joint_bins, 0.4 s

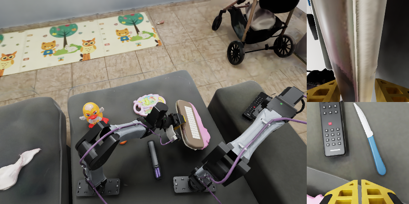R joints -53 85 93 -69 0 0, 211 -507 278, 29 -39 -87, -80 -60 1, 0. L joints -48 104 58 14 28 106, 269 -183 138, 15 -87 -46, -9 45 -89, 36. Camera -109 -17 935, 54 -3 -84, -3 -100 1

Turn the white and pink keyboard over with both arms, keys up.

128 128 128 128 128 128 0 127 145 119 156 128 125 0
